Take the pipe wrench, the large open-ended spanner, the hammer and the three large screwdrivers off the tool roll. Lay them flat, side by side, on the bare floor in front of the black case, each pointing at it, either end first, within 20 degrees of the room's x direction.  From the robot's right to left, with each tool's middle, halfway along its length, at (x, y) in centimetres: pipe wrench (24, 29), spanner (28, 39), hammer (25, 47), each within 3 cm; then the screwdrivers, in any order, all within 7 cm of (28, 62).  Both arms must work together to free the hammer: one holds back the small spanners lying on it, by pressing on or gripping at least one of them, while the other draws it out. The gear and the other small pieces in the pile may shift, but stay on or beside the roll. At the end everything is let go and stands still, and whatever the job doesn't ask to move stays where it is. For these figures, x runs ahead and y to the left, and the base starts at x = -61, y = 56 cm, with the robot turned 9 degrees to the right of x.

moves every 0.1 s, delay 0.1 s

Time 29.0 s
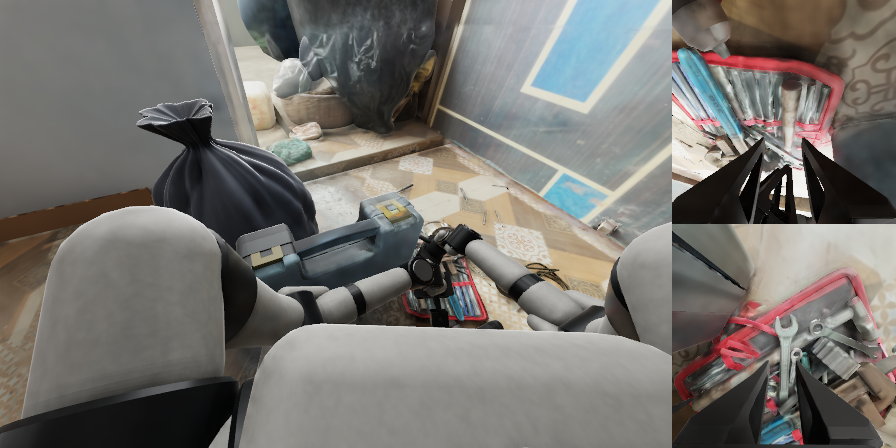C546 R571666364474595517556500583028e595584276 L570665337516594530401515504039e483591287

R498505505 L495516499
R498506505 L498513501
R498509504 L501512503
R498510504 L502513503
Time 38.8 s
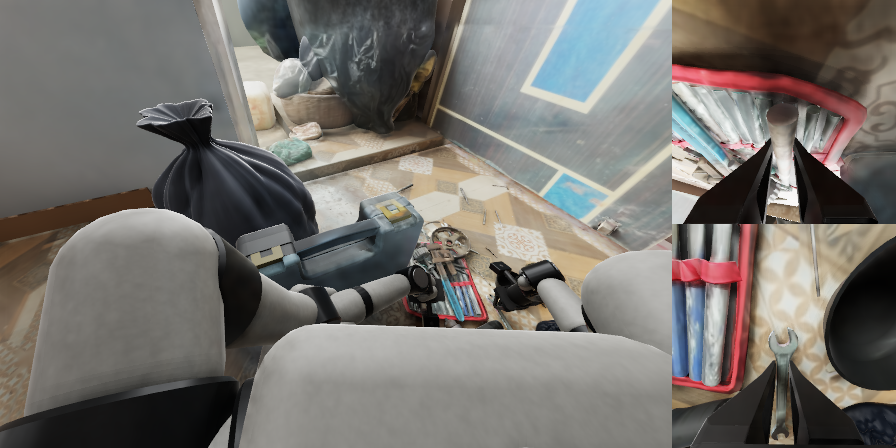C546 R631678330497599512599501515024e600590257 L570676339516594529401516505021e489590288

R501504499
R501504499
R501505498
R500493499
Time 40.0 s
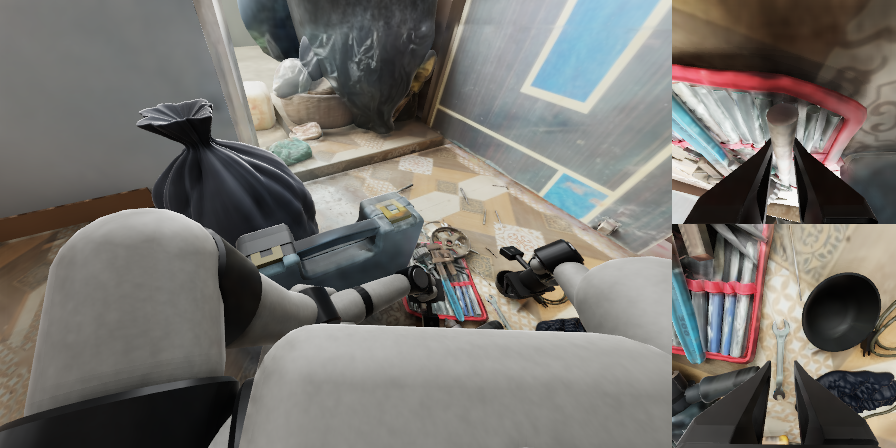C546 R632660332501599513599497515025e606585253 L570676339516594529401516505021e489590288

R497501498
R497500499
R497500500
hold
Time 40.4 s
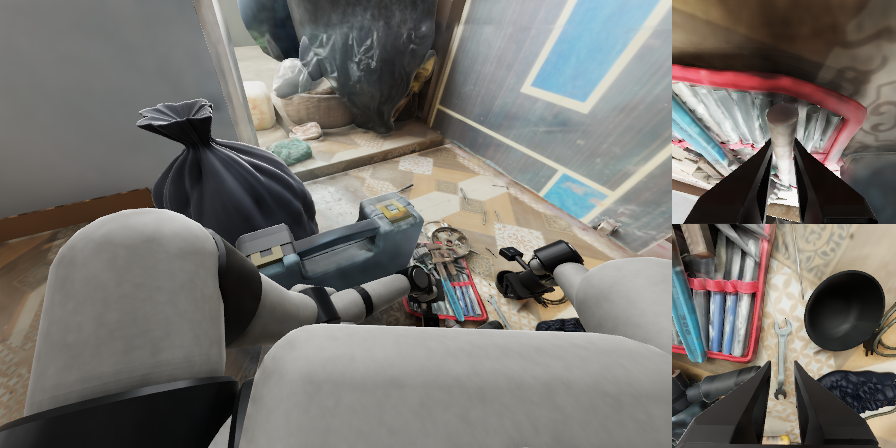C546 R631660331500599512599498515025e606585253 L570676339516594529401516505021e489590288

hold
hold
R493500507501497501494
R486498514501495500494
R478497522501492500500
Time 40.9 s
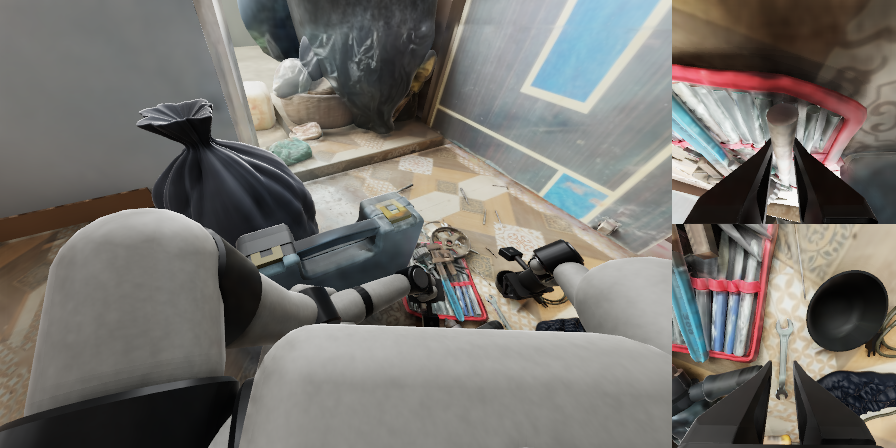C546 R628660332498599512598500517019e606585254 L570676339516594529401516505021e489590288

R476494528502491499500
R478493529503491499500
R477495528503491499500
R477497527502491499500
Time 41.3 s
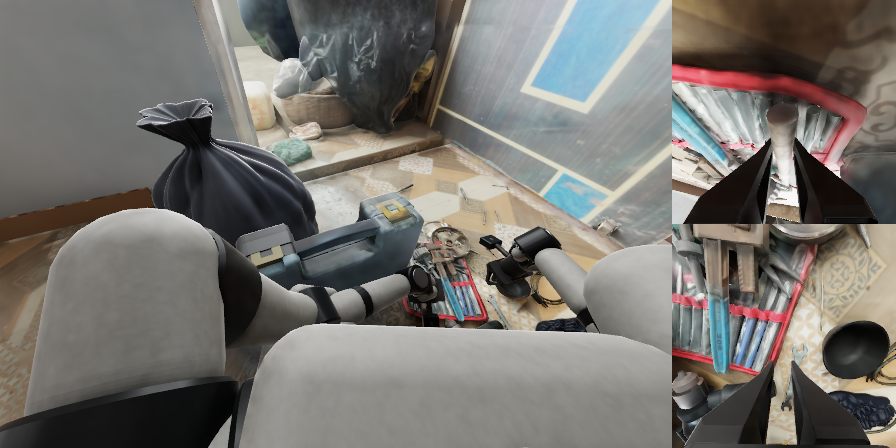C546 R617657344497599514595498531019e606582261 L570676339516594529401516505021e489590288

R474496528502491500500
R485496520502495500500
R485497520502494499500
R480499523501492499500
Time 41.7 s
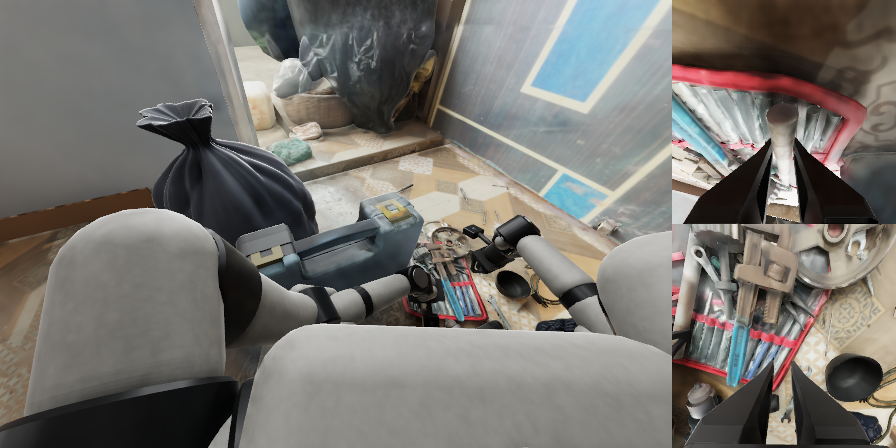C546 R612655351497599515592497538019e604581267 L570676339516594529401516505021e489590288

R471498527502490500500
R484494521503494500500
R482497517502493500500
R474503516501490499500
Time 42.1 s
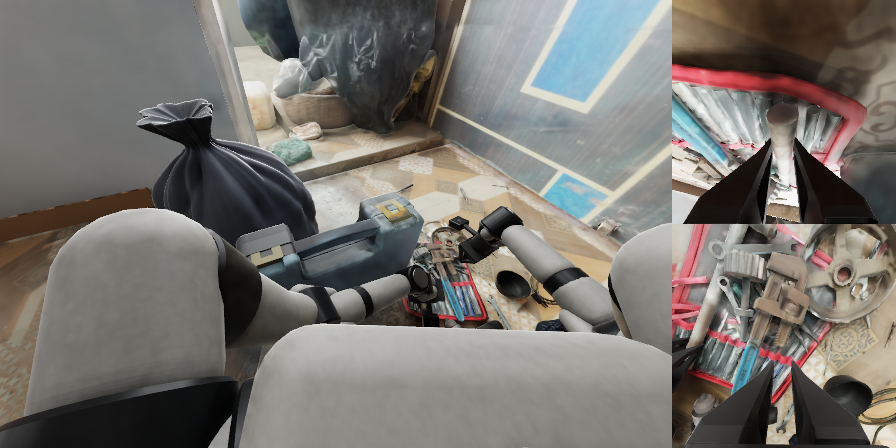C546 R602654360495599516587496549019e601579274 L570676339516594529401516505021e489590288

R465504518501488500500
R465505512502487501500
R467507505503486500500
R471509499501487500500
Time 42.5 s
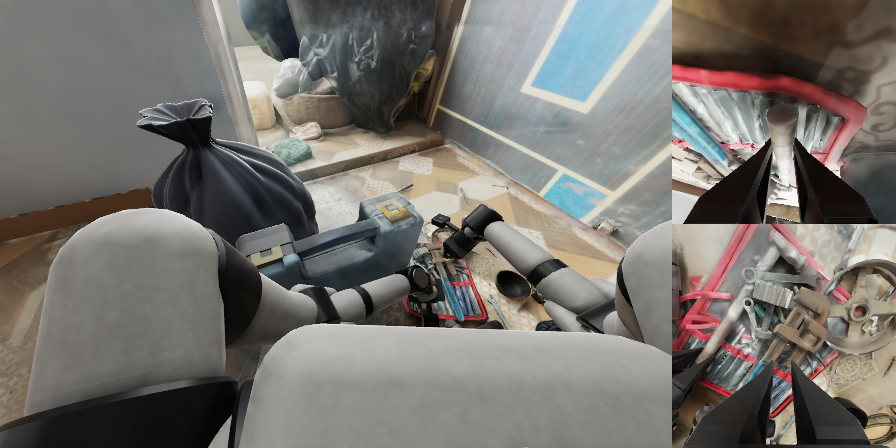C546 R592656364492598517579496562019e599579277 L570676339516594529401516505021e489590288

R473512497501489500500
R479511499501492500500
R481510500502493500500
R484510499501493500500
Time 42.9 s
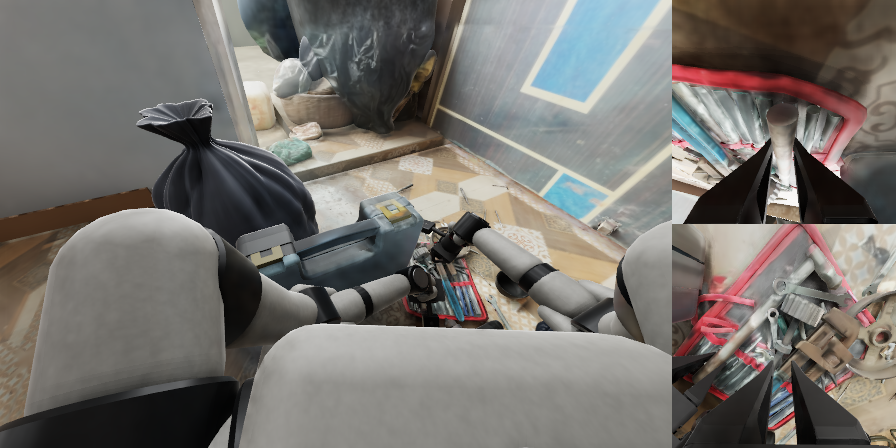C546 R582660363489598516571497571019e598580277 L570676339516594529401516505021e489590288

R490508499501495500500
R493507502
R497509502
R498511502
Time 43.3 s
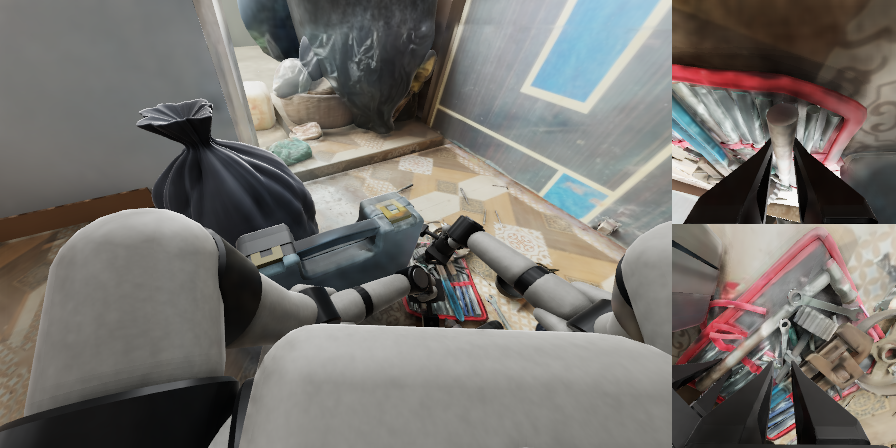C546 R579662362487598516568497574019e597581277 L570676339516594529401516505021e489590288

R498511502
R498510503
R498510504
R499507503
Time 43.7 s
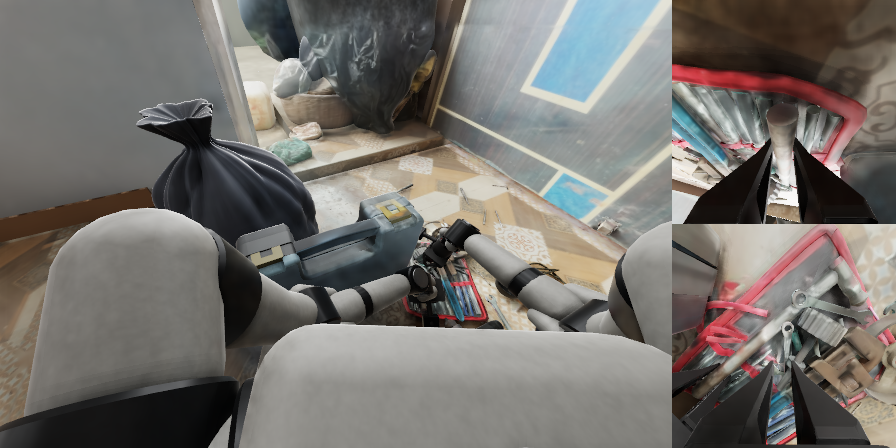C546 R579665362487598515567498574019e595582277 L570676339516594529401516505021e489590288

R499504503
R500502503
R500502503
R500502503
R500502503
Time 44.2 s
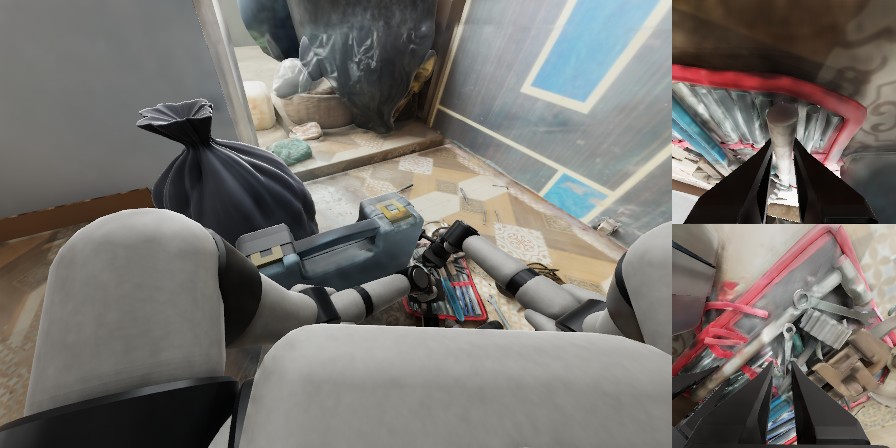C546 R579666363487598515567497574019e595582278 L570676339516594529401516505021e489590288

R500502501
hold
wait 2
R500505503500501499500
R499509505
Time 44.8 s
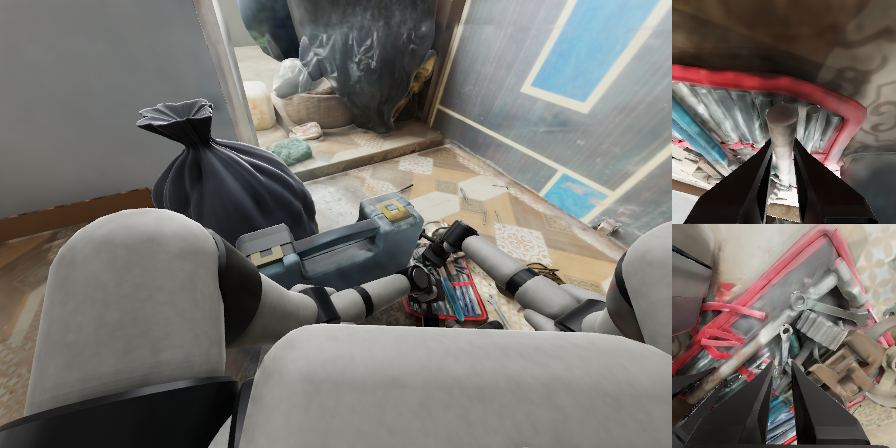C546 R579666363489598516567496574019e594583278 L570676339516594529401516505021e489590288

R497509507500502500500
R497507508
R498505508
R499506505
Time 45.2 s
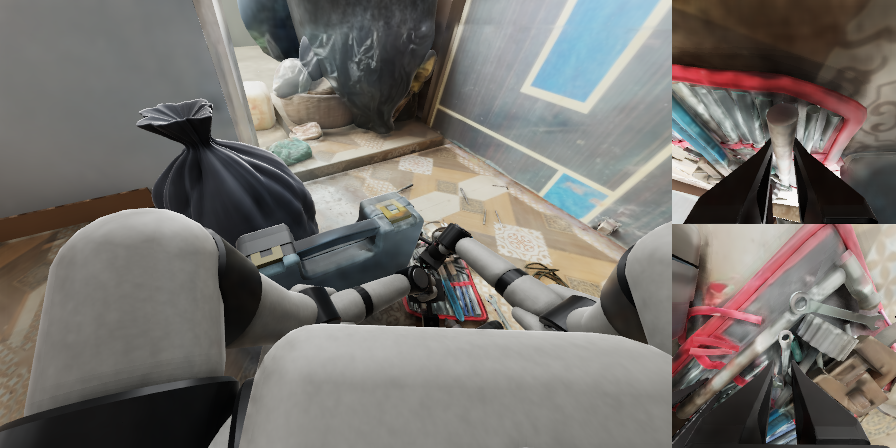C546 R578671365489598515568496573019e590584280 L570676339516594529401516505021e489590288

R499507504
R499507503
R499503503
R499502504
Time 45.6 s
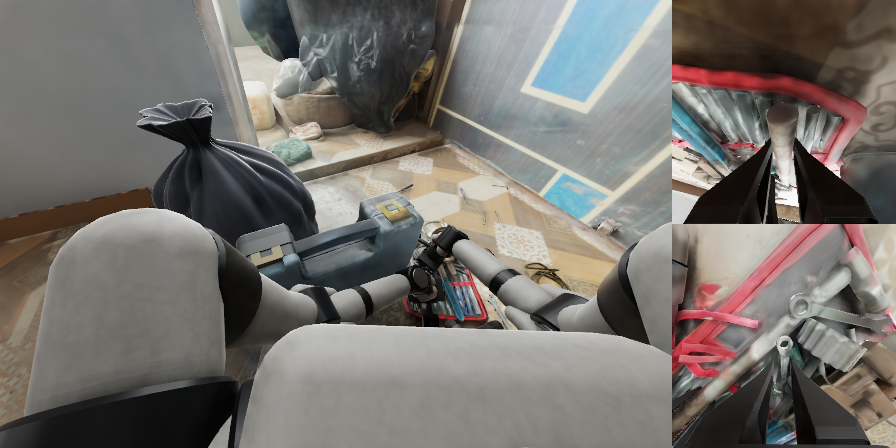C546 R578674365489598515568496573019e588585281 L570676339516594529401516505021e489590288

R500504504
R500504503
R499504503
R500505503
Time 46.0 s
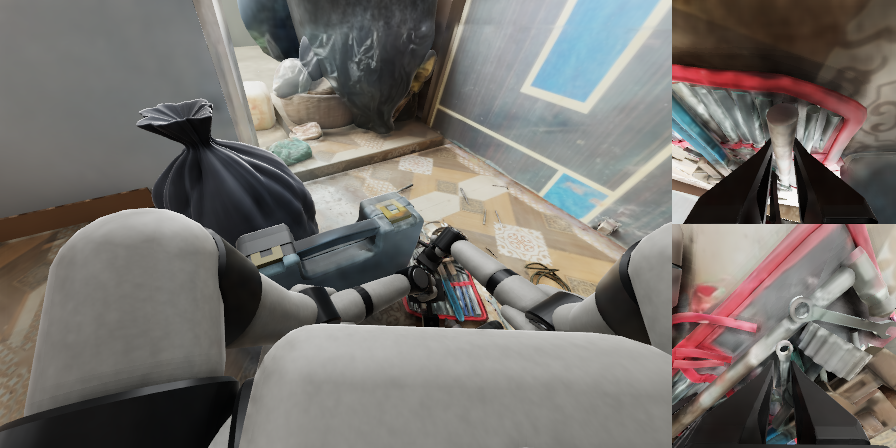C546 R577676365489598515568496573019e587585282 L570676339516594529401516505021e489590288

R500503503
R500501502
hold
R501500502
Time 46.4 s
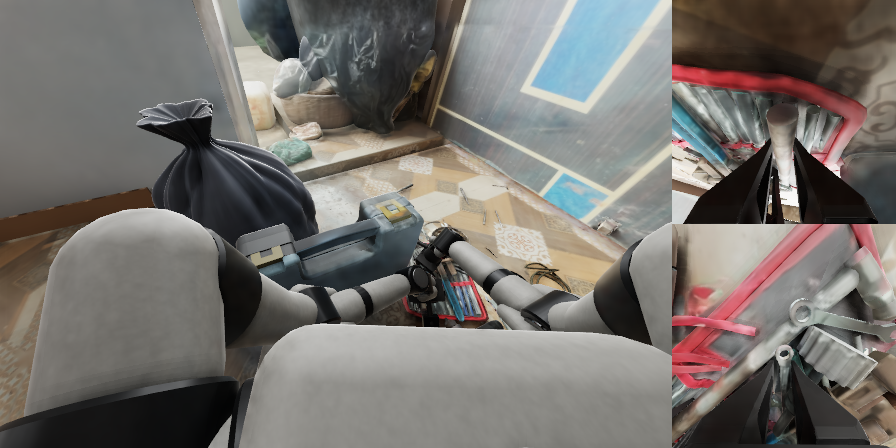C546 R577676366489598516569496573019e586585283 L570676339516594529401516505021e489590288

R501499502
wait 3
R501500500500501500489
R501501500500501500489
R500501500500500500495
hold
hold
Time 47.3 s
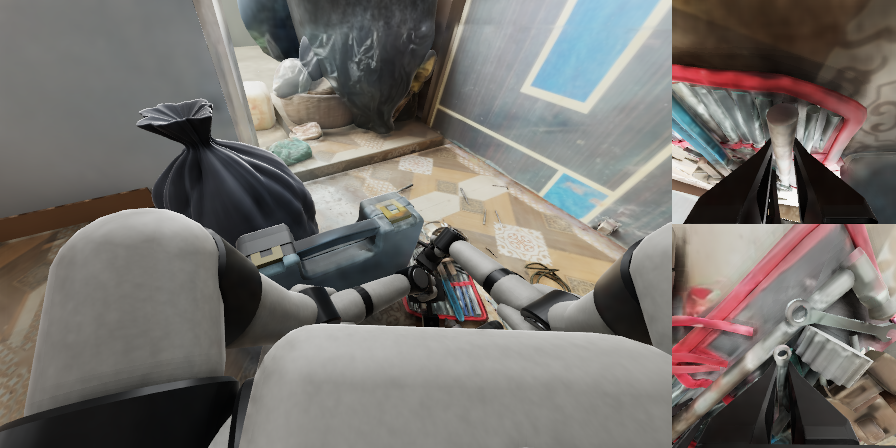C546 R578676366489598516569496573011e586585283 L570676339516594529401516505021e489590288

hold
R500502500500500500504
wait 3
L500501500500500500479
L500501500500500500479
L500501500500500500480
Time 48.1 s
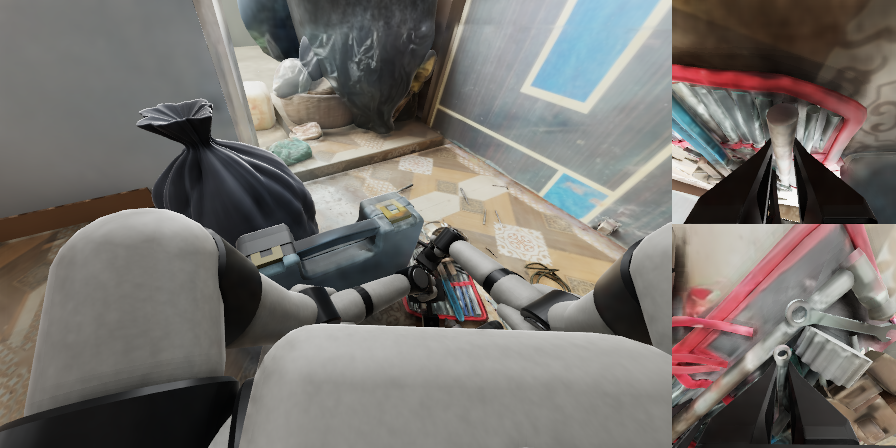C546 R577676366489598516569496573011e586585283 L570676339516594529401516505021e489590287

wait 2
L500497500500497500490
L500493500500494500490
L500486501500491498490
L498482501500490498490
